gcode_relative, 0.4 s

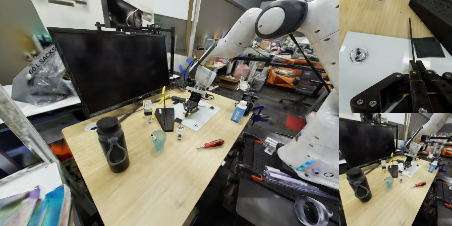R 560 -53 29, 2 74 -67, 100 1 4, 4. Camera 311 580 488, 43 -71 -55, -83 -55 5

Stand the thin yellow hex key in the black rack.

G91 G1 X5.3 Y17.0 Z45.1 A-13.0 B-6.8 C7.5 S0.0
